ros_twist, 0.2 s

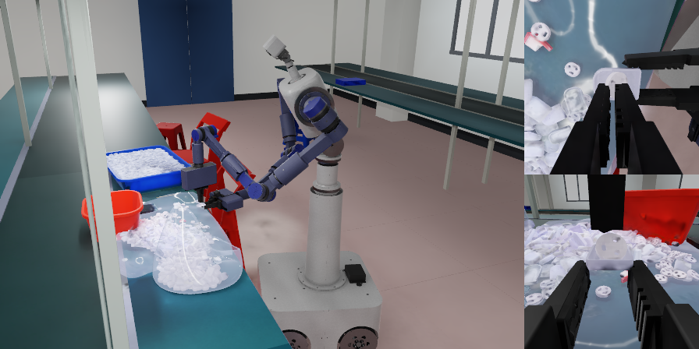R 544 224 61, 84 54 -1, 54 -84 1, 21. L 562 237 97, -1 0 -100, -85 -53 1, 3. Base. Camera 428 2064 872, -7 -94 -34, -100 7 0

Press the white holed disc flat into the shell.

right_twist: {linear: {x: 0.000, y: 0.000, z: 0.000}, angular: {x: 0.00, y: 0.00, z: 0.00}}
right_gripper: {position: 0.000}
left_twist: {linear: {x: -0.004, y: -0.010, z: -0.008}, angular: {x: 0.00, y: -0.01, z: 0.00}}
left_gripper: {position: 0.002}
cmd_vel: {linear: {x: 0.000, y: 0.000}, angular: {z: 0.00}}
